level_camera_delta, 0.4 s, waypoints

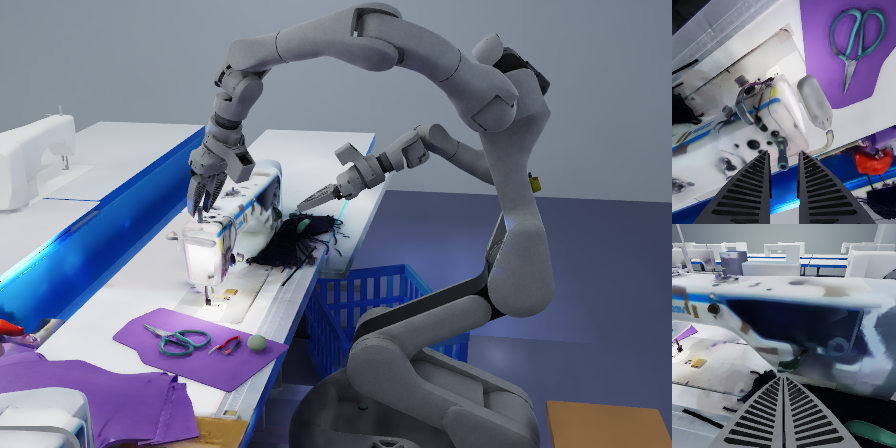R -91 666 1961, -88 47 -6, -6 1 100, 0. L -310 559 1638, -35 89 30, -65 0 -76, 32. Camera 810, 0 34 94, 100 0 0

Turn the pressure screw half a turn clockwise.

R500500500500500500500 L501499500499445500502
